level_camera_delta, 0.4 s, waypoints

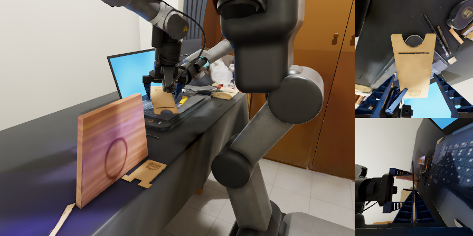R -41 278 964, -46 19 -87, -10 96 26, 3. L -58 277 898, -11 96 25, -97 -5 -24, 101. Camera 402, 0 38 92, 100 0 0

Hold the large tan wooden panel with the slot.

R500500500500500500497 L504481491504498497499
